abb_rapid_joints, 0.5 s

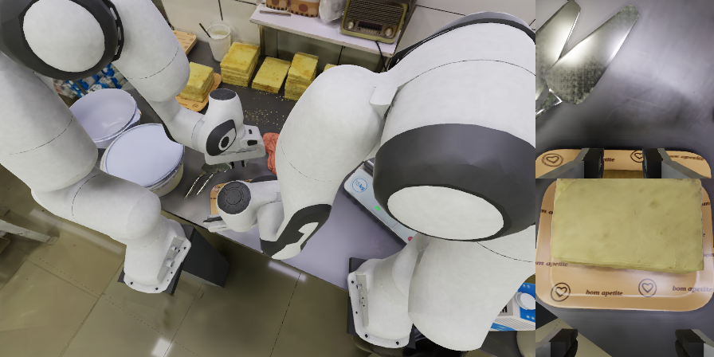R joints 71 17 3 -149 -38 169 134, 89 84 73, 12 5 -99, 36 -93 0, 69. L joints -8 9 -22 -161 -12 164 6, 293 159 71, -15 -5 -99, 36 -93 0, 27. Camera -124 -42 802, 46 10 -88, 19 -98 -2
T_ROB_R: MoveAbsJ [70.9,17.1,3.1,-149.2,-37.5,168.7,134.3], vmax, fine, tool0;
T_ROB_R: g_MoveTo 68.8;
T_ROB_L: MoveAbsJ [-8.0,9.3,-21.9,-160.9,-12.3,163.5,6.2], vmax, fine, tool0;
T_ROB_L: g_MoveTo 27.1;

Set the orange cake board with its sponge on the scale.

T_ROB_R: MoveAbsJ [73.5,17.6,2.6,-148.2,-37.8,167.5,138.0], vmax, fine, tool0;
T_ROB_R: g_MoveTo 71.6;
T_ROB_L: MoveAbsJ [-8.2,8.7,-22.3,-162.4,-12.1,164.9,6.8], vmax, fine, tool0;
T_ROB_L: g_MoveTo 29.9;
